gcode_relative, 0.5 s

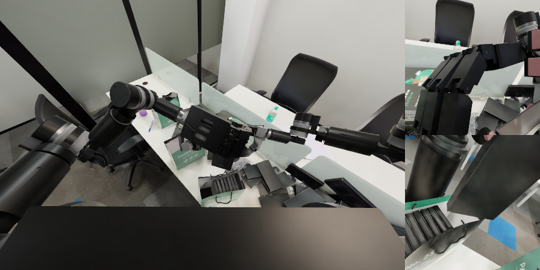R 406 -120 422, -70 64 31, 41 72 -56, 103, tips -35 87 163, 27 197 217, 25 223 192, 24 242 161. L 418 -71 498, -36 -26 -90, -20 96 -20, 73, tips -31 -94 160, 2 -184 189, -22 -193 156, -21 -211 126. Base. Camera 113 1 947, 59 0 -81, 1 -100 0

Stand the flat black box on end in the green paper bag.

T1 G91 G1 X18.2 Y-14.7 Z12.9 A-0.1 B-0.4 C-0.2 S102.3
T1 M100 (index) -1.2 -0.7 -0.6
T1 M100 (middle) -1.4 -0.7 -0.5
T1 M100 (ring) -1.5 -0.8 -0.5
T2 G91 G1 X0.0 Y0.0 Z0.0 A0.0 B0.0 C0.0 S71.6
